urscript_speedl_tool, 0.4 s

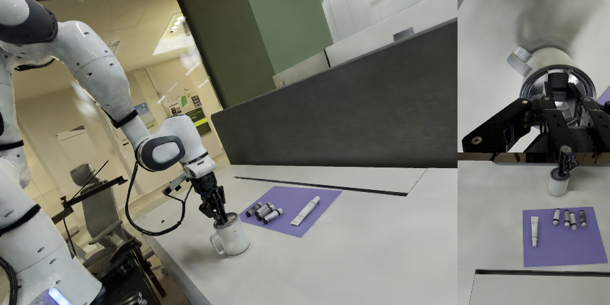R -156 320 668, 1 100 0, 36 0 93, 22. Camera 429, -8 19 98, 92 39 0

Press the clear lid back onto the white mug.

speedl(in_tool([0.015, 0.001, 0.000, 0.00, 0.00, 0.00]), a=5)
rq_move(254)
